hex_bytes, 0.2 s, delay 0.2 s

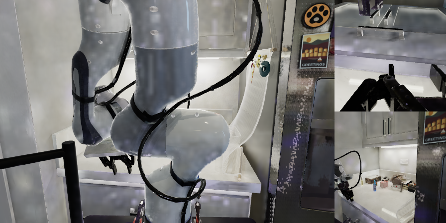R -176 388 699, 15 96 22, -98 13 11, 56. Camera 414, 0 21 98, 100 0 0

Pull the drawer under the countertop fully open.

8237F98A77FA7C28095B6
